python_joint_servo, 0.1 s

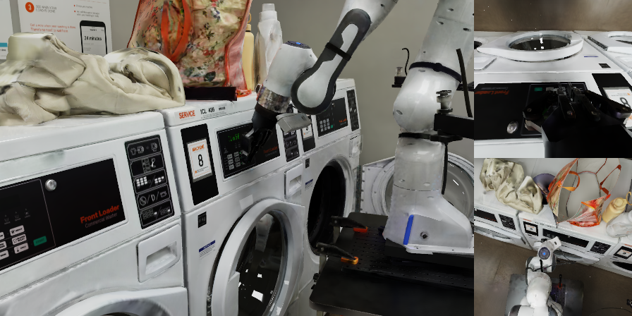R joints -9 -18 7 -166 -9 174 17, 448 -21 -142, 41 -9 -91, 20 98 0, 20. Camera 25 1133 146, 36 -91 -23, -93 -37 0
arm.servo_j([-0.163, -0.306, 0.114, -2.892, -0.165, 3.038, 0.294])
arm.gripper.move(0.020)

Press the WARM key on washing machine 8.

arm.servo_j([-0.067, -0.564, 0.041, -2.977, -0.111, 2.862, 0.253])
arm.gripper.move(0.061)
